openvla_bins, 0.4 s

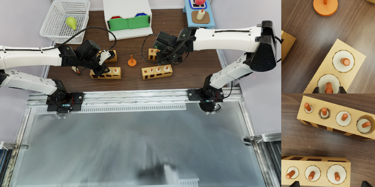R 139 -184 751, -7 -1 100, 98 -19 7, 74. L -193 -141 788, 44 6 89, 55 77 -33, 22. Camera 746, 0 -39 -92

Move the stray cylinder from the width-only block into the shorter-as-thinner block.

146 104 146 147 100 112 99 128 119 106 128 128 128 68
